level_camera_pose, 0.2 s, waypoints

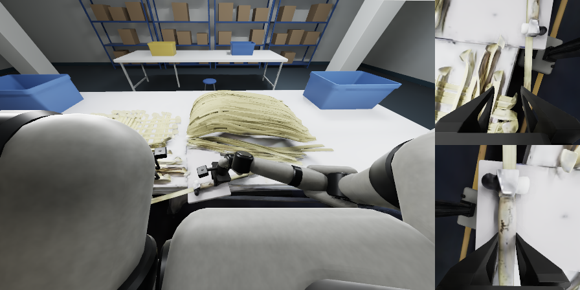R -11 550 288, -32 94 -11, -29 1 96, 30. L -262 465 287, 33 94 10, 29 0 -96, 50. Base. Camera 586, 0 71 70, 100 0 0
R497638322468594489471501596030 L435616322533594510529500404050 B500500500

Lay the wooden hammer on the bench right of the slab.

R497635322468594489471501596000 L435616322533594511529501404049
